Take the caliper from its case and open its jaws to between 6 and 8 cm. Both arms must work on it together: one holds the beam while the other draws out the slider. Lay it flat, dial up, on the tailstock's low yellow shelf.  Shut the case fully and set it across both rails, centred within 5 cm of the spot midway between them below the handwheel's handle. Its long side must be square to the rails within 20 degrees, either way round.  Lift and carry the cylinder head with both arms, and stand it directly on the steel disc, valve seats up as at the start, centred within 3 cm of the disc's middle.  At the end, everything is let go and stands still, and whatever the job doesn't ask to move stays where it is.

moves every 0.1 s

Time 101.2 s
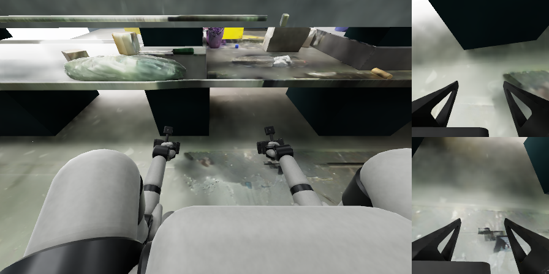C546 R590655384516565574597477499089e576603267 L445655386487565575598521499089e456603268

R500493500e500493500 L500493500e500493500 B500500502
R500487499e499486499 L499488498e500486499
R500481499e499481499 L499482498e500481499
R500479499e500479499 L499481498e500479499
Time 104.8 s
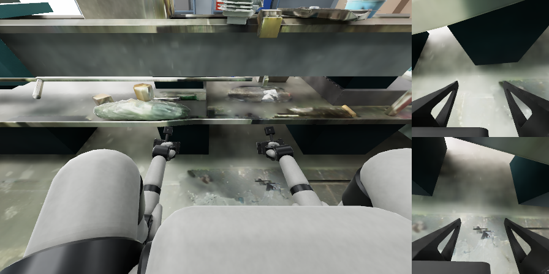C546 R588653385515566574597477500089e575601268 L443653385486565575598521500089e455602268

R500478500e499479499 L500481498e500479499
R500479499e500479499 L500481499e500479500
R500479499e500479499 L500480499e501479500
R500478500e500478500 L500480499e501478499
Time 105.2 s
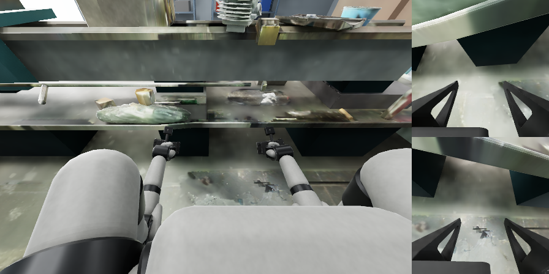C546 R583654386516566574597477500089e569602269 L438654387486565575598521500089e449603269

R500478500e500478500 L500481498e500478499
R500478500e499479499 L500481498e500479499
R500478500e499479499 L500480499e501479500
R500479500e500479499 L500481498e501479500
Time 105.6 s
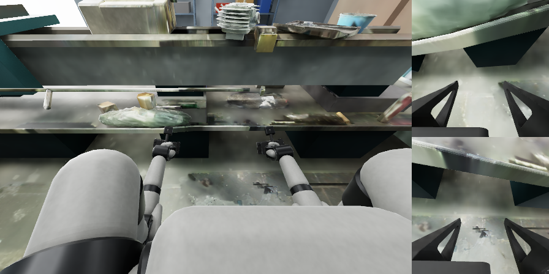C545 R588653388516566574597477499089e574601270 L443653389486565575598521500089e454601271

R500479499e500479499 L500481498e500479499
R500478500e500479499 L500481499e500479500
R500478500e500479499 L500481499e501479500
R500479499e499478499 L500480498e501478499
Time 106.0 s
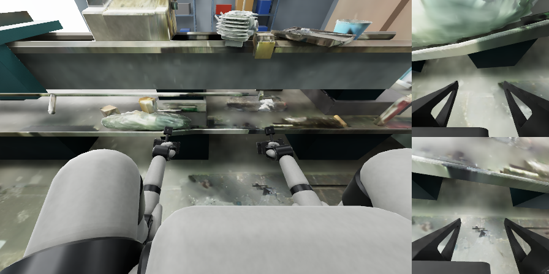C546 R590653385515566574597477500089e577601268 L445653385486565575598521500089e457602268

R500478499e499478499 L500480499e500478499
R500478500e500478499 L500481498e500478499
R500478500e500479500 L500480499e501479499
R500478500e500479499 L500480499e501479500
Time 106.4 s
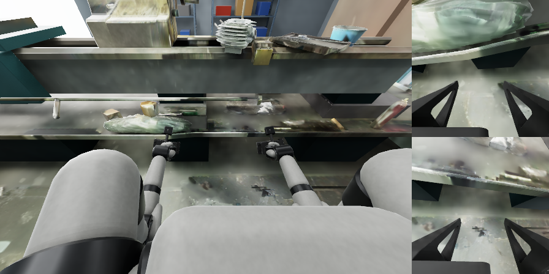C546 R587652382516566574597477499089e573599265 L442651384487565575598521499089e453600266

R500479500e499479499 L500481499e500479499
R500479499e499479499 L500481498e500479499
R500478500e500479499 L500480499e501479499
R500478500e500479500 L500481498e501479499
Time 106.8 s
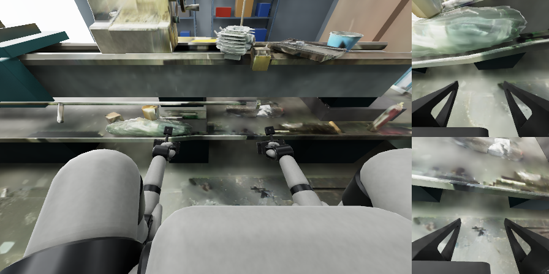C545 R586654381516566574597477499089e572602264 L441654382486565575598521500089e452603265

R500479499e500479499 L500481498e500479499
R500485499e499485499 L500487498e500484500
R500491500e499492500 L500494499e501492500
R500497500e500496500 L500499499e501497500
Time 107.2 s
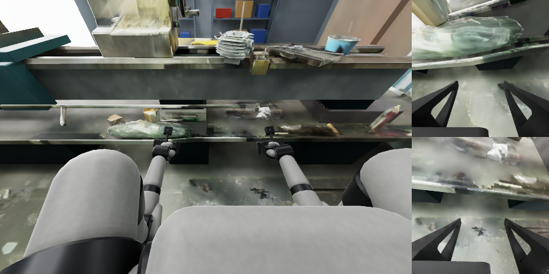C546 R591655389515566574597477500089e578603272 L446655389486565575598521500089e458603271

Re500498500 Le501498500
Re499498499 Le501498499
Re499498499 Le501498500
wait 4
R500492500e500492500 L500492500e500492500
R500485500e500485500 L500485500e500485500
R500480500e500480500 L500480499e500480499
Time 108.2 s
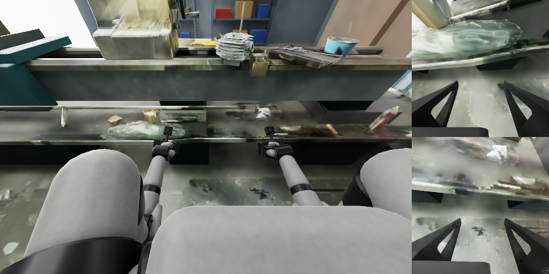C546 R589653388515566574597477501089e577601270 L444653387485565574598521501089e457602269

R500478500e500479500 L500479499e500479499
R500478500e500479500 L500478500e500479500
R501478500e500479500 L500478500e500479500
R500478500e500478500 L500478500e500478500
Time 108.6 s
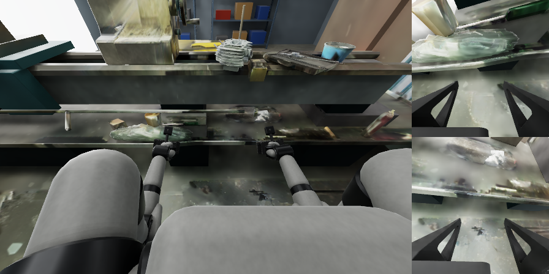C546 R589654384516566574597477499089e575602267 L444654385486565575598521500089e455603267

R500477501e500478500 L500478500e500478500
R501477500e500478500 L500478500e500478500
R500478500e500479500 L500478500e500479500
R499478500e500479500 L500478500e500479500
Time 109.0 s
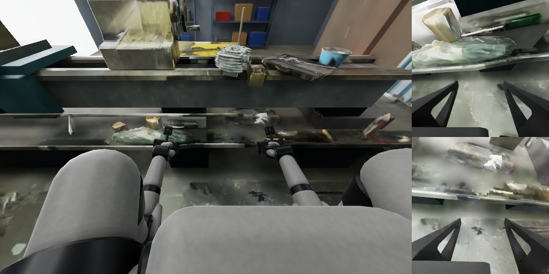C546 R590652381516566574597477499089e576601264 L445652382486565575598521500089e456601264

R500478500e500479500 L500478500e500479500
R501478500e500478500 L500478500e500478500
R500478500e500478500 L500478500e500478500
R500478500e500478500 L500478500e500478500
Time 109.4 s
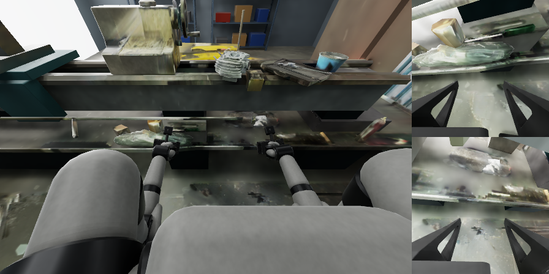C546 R594653383515566574597477500089e582602266 L449653383485565575598521501089e462602265

R500478500e500479500 L500478500e500479500
R500478500e500479500 L500478500e500479500
R500478500e500478500 L500478500e500478500
R500478500e500478500 L500478500e500478500
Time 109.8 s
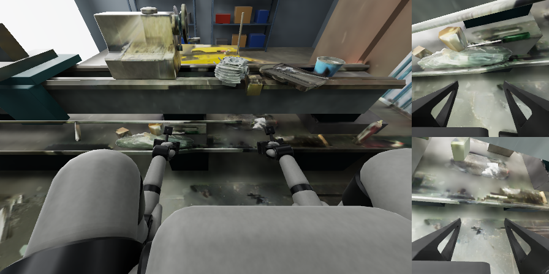C545 R587655385516565574597477499089e573603268 L442655386486565575598521500089e453604268

R500478500e500478500 L500478500e500478500
R500479500e500479500 L500478500e500479500
R500479500e500479500 L500478500e500479500
R500479500e500479500 L500478500e500478500
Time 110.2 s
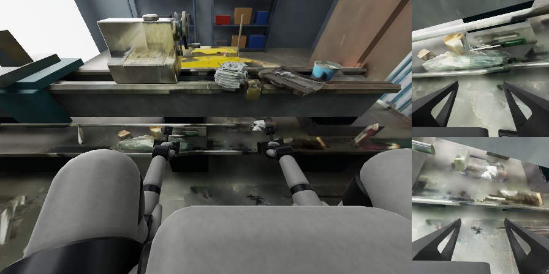C546 R591652380515565574597477500089e578601263 L446653380486565575598521500089e458602262

R501478500e500478500 L500478500e500478500
R500478500e500478500 L500478500e500478500
R500478500e500478500 L500478500e500478500
R500478500e500479500 L500478500e500479500
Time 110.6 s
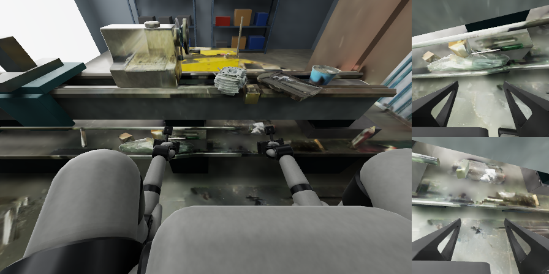C546 R589655385516565574597477499089e575603267 L444655386487565575598521499089e455604268

R500478500e500479500 L500478500e500479500
R500478500e500478500 L500478500e500478500
R500478500e500478500 L500478500e500478500
R500478500e500478500 L500478500e500478500
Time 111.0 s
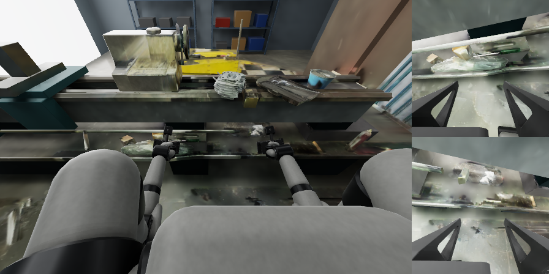C546 R590654384515565574597477500089e577603267 L445655384486565575598521500089e457604267

R500479500e500479500 L500478500e500479500
R500479500e500479500 L500478500e500479500
R500478500e500478500 L500478500e500478500
R500478500e500478500 L500478500e500478500
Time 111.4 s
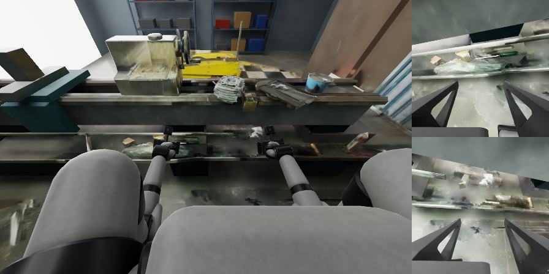C547 R592656382516565574597477499089e578605265 L447656384487565575598521499089e458605267

R500478500e500478500 L500478500e500478500
R500479500e500479500 L500479500e500479500
R500479500e500479500 L500478500e500479500
R500483500e500483500 L500483500e500483500
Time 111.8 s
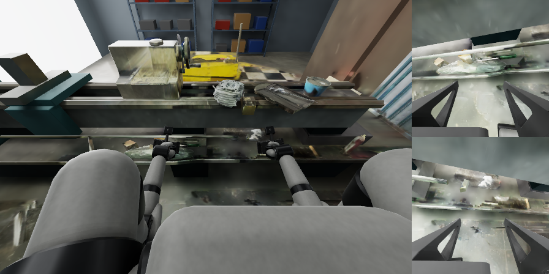C546 R590654385516565574597477499089e576603267 L445654386486565575598521500089e456604268

R500490500e500490500 L500490500e500490500
R500496500e500495500 L500497500e500495500
Re500497500 Le501497500
Re500497500 Le501497500
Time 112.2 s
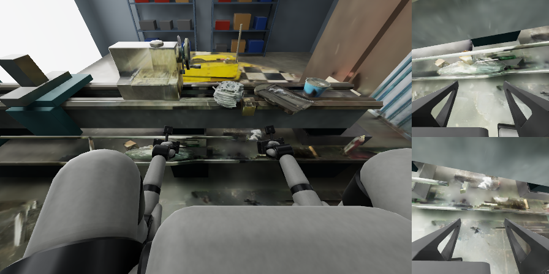C545 R590655388516565574597477499089e577604271 L445655389486565575598521500089e456605271

Re499497500 Le501497500
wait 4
R506489502498496500500 L515495500498506502500
R511477503495493500500 L530491501497512504500
R512474505496493500500 L529489503498512504500
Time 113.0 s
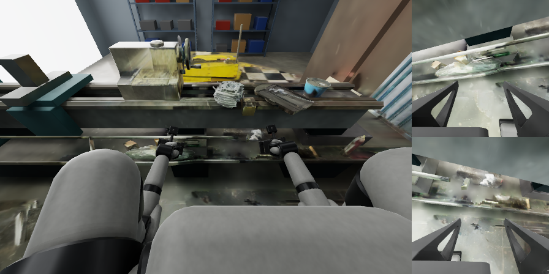C545 R592652387512570571597477506089e581602271 L453655388491567573597524490089e455604271

R513469509498492500500 L525487504498512504500
R512472505495491501500 L529487503497513505500
R513476504496493501500 L528488503497512503500
R513472507497493500494 L528487503498512503493
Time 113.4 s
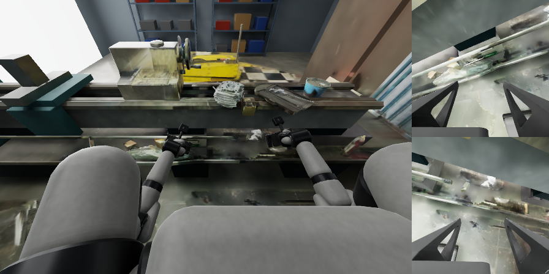C545 R597642389504574567596479517088e590596274 L465652388499570571592529473087e452602273

R511471505495492501494 L529486502497514505493
R511473504496493500500 L530488502497513503500
R510471506497492500500 L527486503498512503500
R509473503495491501500 L529485501497513505500
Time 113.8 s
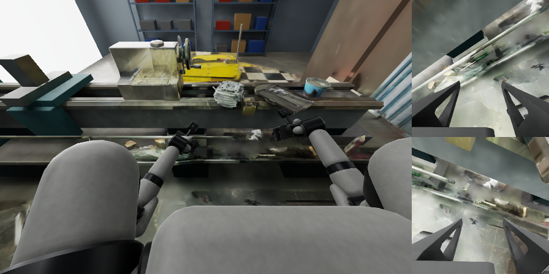C545 R602632390496578563594482529083e598588277 L477649387506574567584532456082e449598277

R510476502496492501500 L530487500497512504500
R512473503497493500494 L529484502498512503494
R511474501496492501494 L530485500497513504494
R510476501496492501500 L529486499497512503500
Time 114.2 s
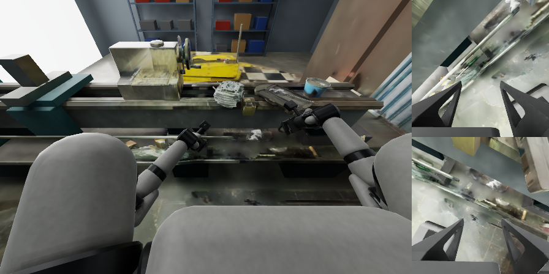C545 R606623391489581557591485539077e605578279 L490645386514578561573534440076e448593283

R513473502497492500500 L528485499498511504500
R511472501497491501500 L529485497497512505500
R510474499497492501500 L531486497497512503500
R511472499497492501495 L527485499498512503493
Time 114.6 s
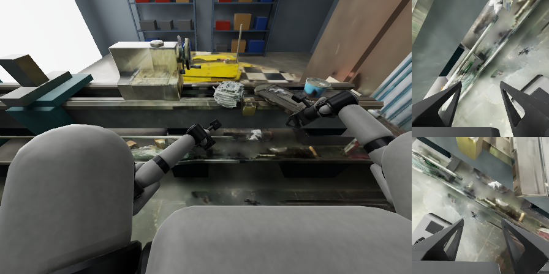C545 R610613390482584551586488549076e610568280 L502640384519581556560536428074e448588289

R510473497497491502495 L530485496497513504493
R511474497498492501500 L530486495496512504500
R511474496498492501500 L529483497497511504500
R510474494497491502500 L530483495497512504500
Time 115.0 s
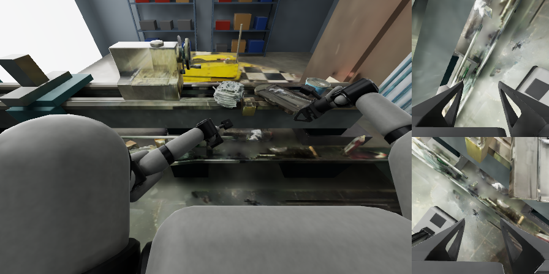C545 R614604389474585545580492560072e614559280 L514635381522585548544536418068e450581296

R511475494497492502500 L530484494497512504500
R511474493499492502495 L529483494498512504494
R510474491499491502495 L530482493497513504494
R510477491499492502500 L529483493497512504500
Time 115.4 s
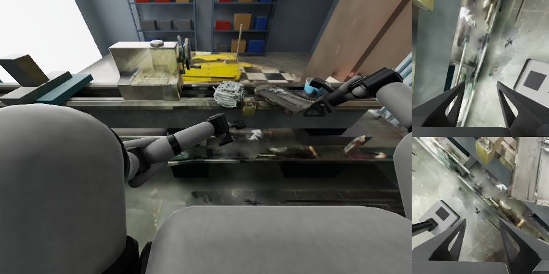C545 R618596385467586539573496569067e616552279 L526630377525588541527534410062e454573302

R512475491500492503500 L529481494498512504500
R510473490500491504500 L530481491497513504500
R512475490500493503500 L529482490497512504500
R511475490501492503495 L530480491497512504494
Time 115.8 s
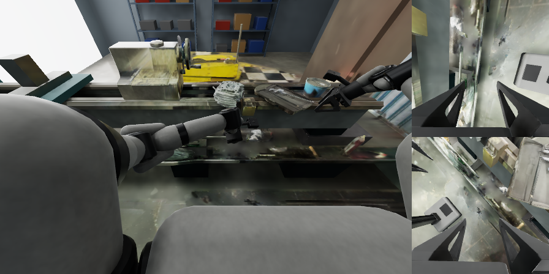C545 R622586381459584535565500576066e618547277 L536624373525591533510531405061e459565307

R510475488502491503495 L531481489497513504494
R511477488501492503500 L530481489497512504500
R507486493501496502500 L529480487497512504500
R502496497e501489498 L530480486497513505500
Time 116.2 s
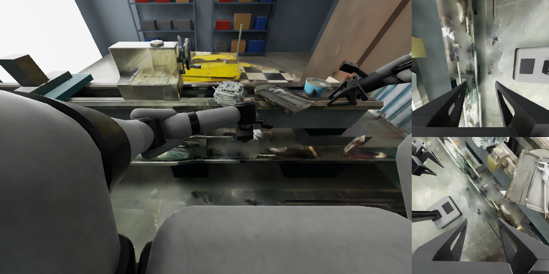C545 R626579378454582534559500581062e619543276 L547618368524594525492527404056e466556311

R498500499e500489499 L529480486497513504500
L530480485497513504493
R503494502 L528481483497513505493
R501494502 L528482483497513505500
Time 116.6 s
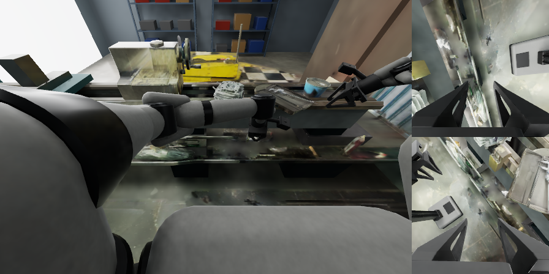C545 R625580378453582533559501581062e619541275 L558611362521596517474522406049e474548313

L529480483497513504500
L528480482496513505500
Re499491500 L527481481496513505500
Re499490500 L527481480497513505494
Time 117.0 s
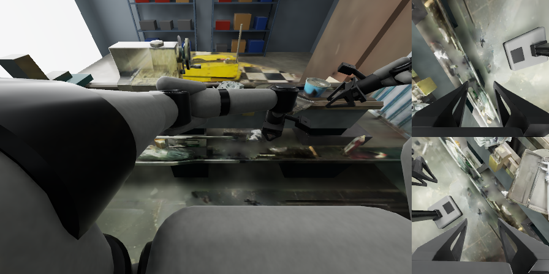C545 R625580378453582533558501581062e619540275 L569604355517598509457516411048e483541313

R501497500 L526482479497513505494
R501496501 L526482479497512505500
L526481479497512505500
L526481479497513505500
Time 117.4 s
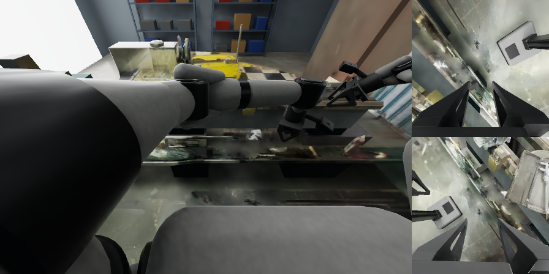C545 R626579378453582534558500581062e619539275 L579598347511599503442509419043e492535312

L524482481498512504500
L517486488499508502500
L513488490498506502493
L512489490498506503493
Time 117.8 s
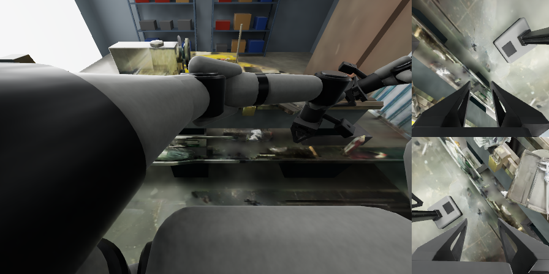C545 R625579378453582534558500581062e619539275 L585594341508600500433505426038e499532310

Re499492501 L511489492499506503500
Re499492500 L512490490499506502500
R501497500 L509491492498504501500e511486494
R501497501 L506493494498503501500e509485494
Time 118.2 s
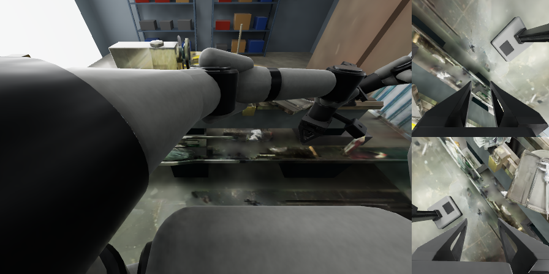C545 R626579378453582534559500581062e619538275 L589591338505600497428501430036e503529308

R500502499 L506493497500503501500
R499502499 L507495495500503501500
L506495494500503501500
L505495495499503501500
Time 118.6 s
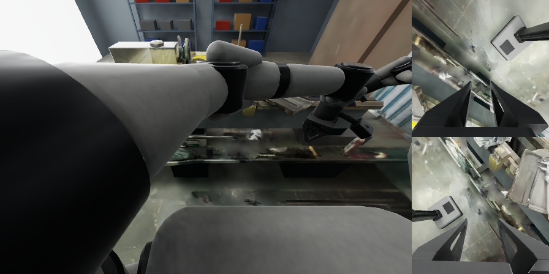C545 R625579378453582533558500581062e619537275 L591590337504600498427502432036e505526307

L503496496
L501497498e504493497
L500497499e503493497
L501497500
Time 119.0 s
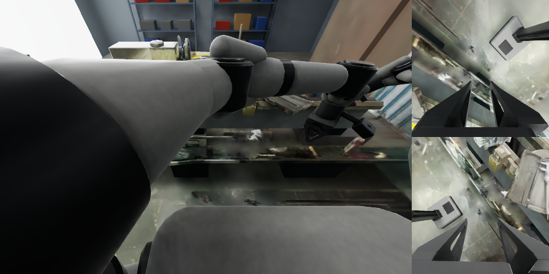C545 R625579378453582534558500581062e619537275 L591589337503600496426500433036e506525306

L501499499
hold
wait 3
B504497500
B509495500
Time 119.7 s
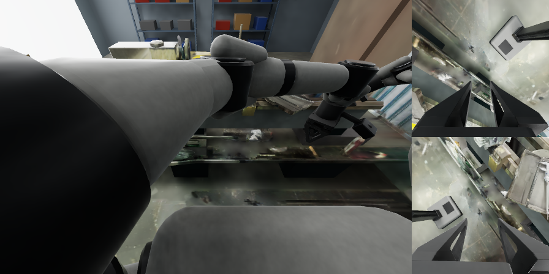C545 R626579378453582534558500581062e619537276 L591589337503600496425500434036e507525306

B513493500
B516491500
B517491500
B517491500
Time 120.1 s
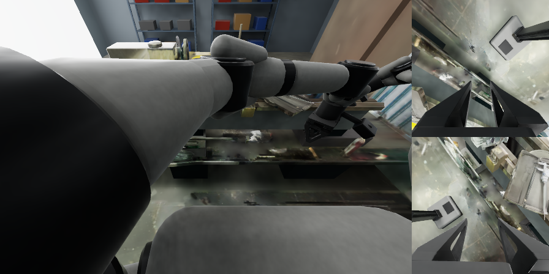C546 R625580378453582534559500581062e618538275 L591590336503600496425500434036e506526306

B517491500
B517491500
B517490500
B516490500
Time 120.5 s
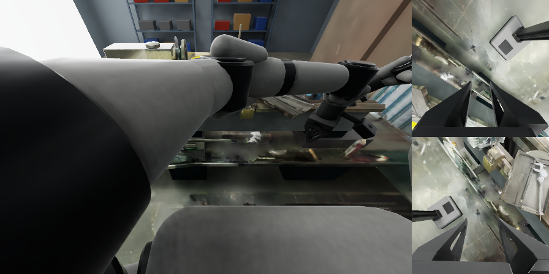C545 R625577377453582533557500582062e619535274 L591587335503600496426500433036e506523303

B516490500
B516491500
B517491500
B517491500
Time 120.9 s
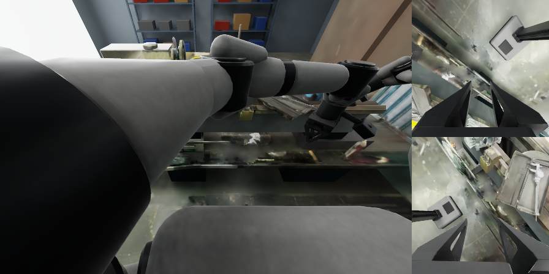C545 R622578376453582533558500582062e616536273 L588588334503600496426500433036e504524302

B517491500
B517491500
B517491500
B517490500
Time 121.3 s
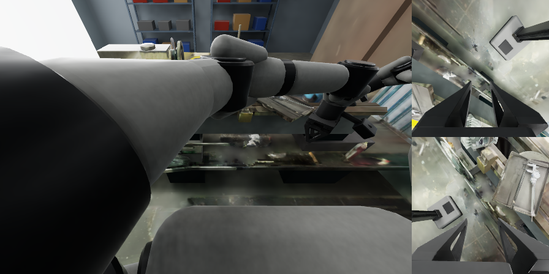C546 R625582372453582534559500581062e618540270 L591592331503600496425500434036e506527300

B517490500
B517490500
B517491500
B517491500
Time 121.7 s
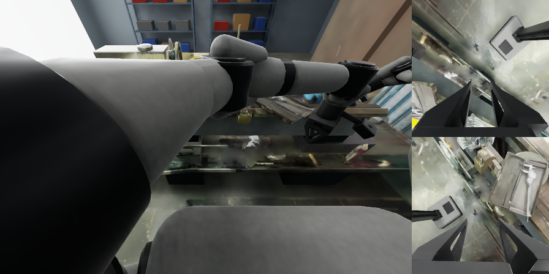C546 R625581376453582534558500581062e618539273 L591591335503600496425500433036e506526304

B517491500
B516491500
B516491500
B516491500
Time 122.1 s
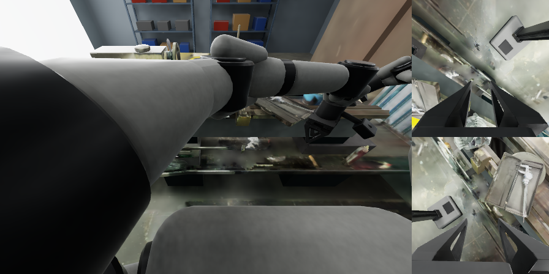C546 R625578375453582534558500581062e618536272 L590588334503600496426500433036e506523303

B517490500
B517490500
B517490500
B517491500
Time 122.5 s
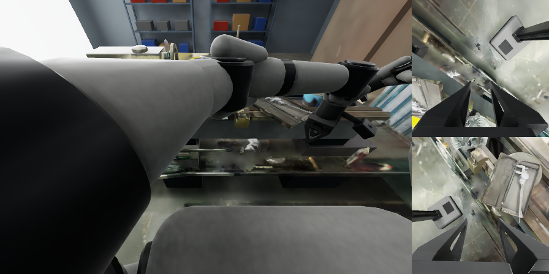C545 R624578377453582534558500581062e617536274 L589588335503600496425500433036e505523304

B517491500
B517491500
B517491500
B517490500
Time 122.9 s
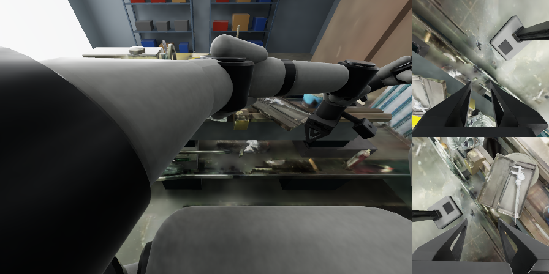C546 R623577375453582534558500581062e616535272 L588587333503600496425500433036e504522302

B517490500
B517490500
B517491500
B517491500
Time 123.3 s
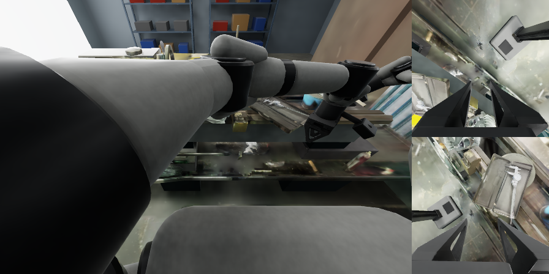C546 R626576371453582534559500581062e619534269 L591586330503600496425500434036e506521299

B517491500
B516491500
B516491500
B516491500
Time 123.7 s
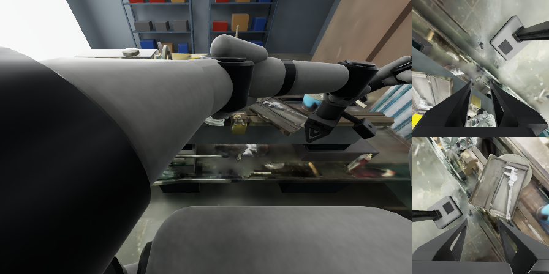C546 R624579374453582533558500581062e617537271 L590589332503600496426500433036e505524301

B517491500
B517490500
B517490500
B517490500
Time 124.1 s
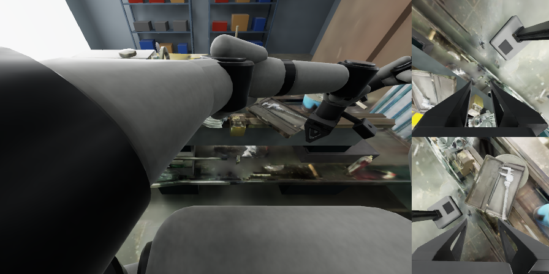C546 R621576374453582533558500582062e615534271 L587586332503600496426500433036e503521301

B517491500
B517491500
B517491500
B517491501
